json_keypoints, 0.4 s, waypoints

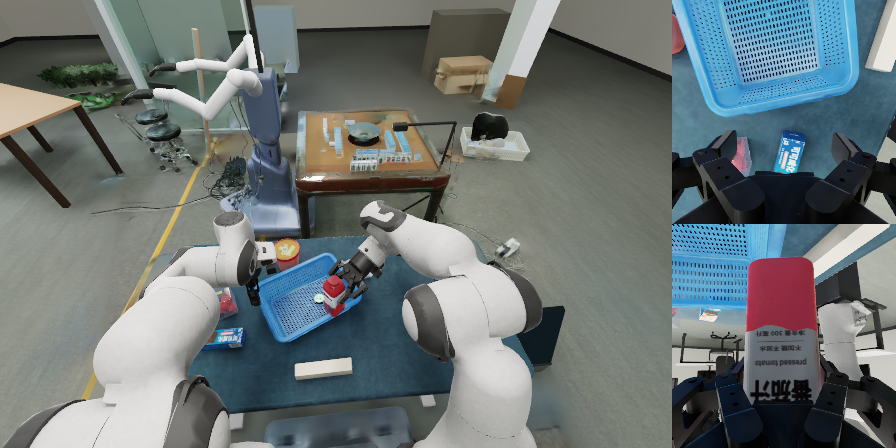R 439 -10 243, -52 73 -44, -82 -57 2, 56. L 459 240 255, 0 1 -100, -97 -23 0, 85. Camera -45 18 1063, 69 -5 -72, -7 -100 0
{"right": {"points": [501.7, -97.6, 295.8, 470.1, 11.7, 242.1, 408.2, -31.7, 243.5]}, "left": {"points": [459.0, 238.4, 374.9, 407.8, 227.7, 254.9, 510.0, 251.5, 255.0]}}

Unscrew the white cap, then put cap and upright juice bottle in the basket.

{"right": {"points": [522.5, -44.7, 298.7, 482.9, 57.4, 246.5, 452.1, 39.2, 246.6]}, "left": {"points": [409.0, 284.8, 396.1, 356.0, 276.7, 276.7, 460.1, 289.7, 275.6]}}
